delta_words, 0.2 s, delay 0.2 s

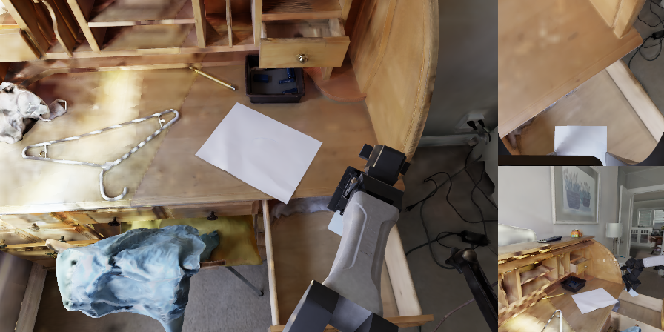R 230 695 256, 23 89 39, 86 0 -51, 55. Camera 912, 0 87 49, 100 0 0

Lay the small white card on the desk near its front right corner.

R left 8 up 7 away 94 tipaway 4 ccw 27 tipright 1 close 4
